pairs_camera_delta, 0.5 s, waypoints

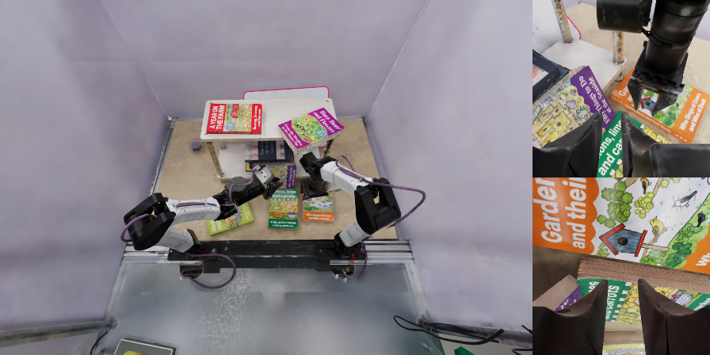R 174 80 979, 8 45 89, 15 88 -46, 28. L 50 15 861, 85 -43 32, 53 73 -43, 19. Camera 952, -1 -49 -87

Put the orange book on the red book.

R: position x=-3 y=+1 z=-5 rotation rx=-1.8 ry=+0.4 rz=+0.7 grip=-1 | L: position x=+6 y=+3 z=+4 rotation rx=+4.6 ry=-4.2 rz=+7.4 grip=-4
